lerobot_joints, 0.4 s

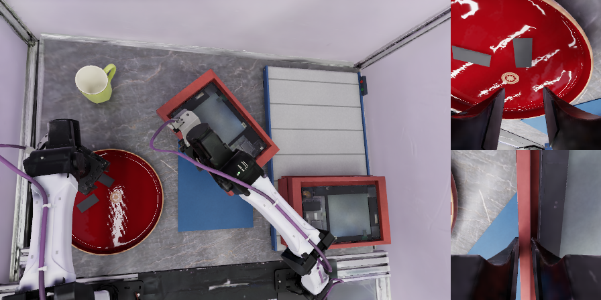R joints 43 138 136 -59 3 1, 405 71 116, 38 31 -87, 66 -75 2, 13. L joints 8 109 86 -67 -2 -49, 336 331 83, 1 3 -100, 84 -55 0, 44. Camera 307 171 900, 13 -23 -96, -1 -97 23
{"right_j1.pos": 42.9, "right_j2.pos": 138.2, "right_j3.pos": 136.4, "right_j4.pos": -58.9, "right_j5.pos": 3.4, "right_j6.pos": 0.9, "right_grip.pos": 15, "left_j1.pos": 8.1, "left_j2.pos": 108.6, "left_j3.pos": 86.1, "left_j4.pos": -66.6, "left_j5.pos": -1.8, "left_j6.pos": -48.8, "left_grip.pos": 53}

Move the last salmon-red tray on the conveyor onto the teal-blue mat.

{"right_j1.pos": 50.5, "right_j2.pos": 134.6, "right_j3.pos": 134.5, "right_j4.pos": -59.0, "right_j5.pos": 17.9, "right_j6.pos": 27.6, "right_grip.pos": 0, "left_j1.pos": 8.1, "left_j2.pos": 108.6, "left_j3.pos": 86.1, "left_j4.pos": -66.6, "left_j5.pos": -1.8, "left_j6.pos": -48.8, "left_grip.pos": 53}
